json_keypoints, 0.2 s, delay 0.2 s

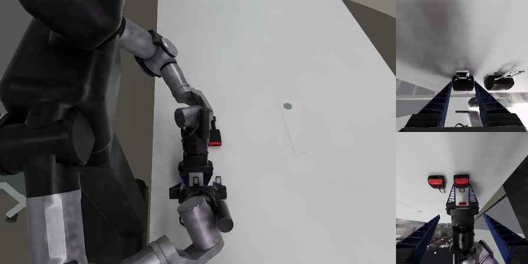R 282 -140 137, 2 64 -77, -100 3 0, 103. L 281 -103 20, -1 -55 -84, 100 -3 0, 53. Camera 257 -518 960, 4 58 -81, 100 -6 0
{"right": {"points": [279.5, -217.2, 229.3, 343.3, -141.7, 137.5, 220.3, -138.4, 137.2]}, "left": {"points": [282.9, -37.0, 120.4, 317.9, -103.6, 20.0, 244.6, -101.6, 19.9]}}

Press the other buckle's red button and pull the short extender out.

{"right": {"points": [279.5, -217.3, 229.2, 343.2, -141.9, 137.3, 220.2, -138.5, 137.3]}, "left": {"points": [283.7, -36.0, 119.5, 326.7, -102.4, 18.9, 238.3, -100.1, 18.6]}}
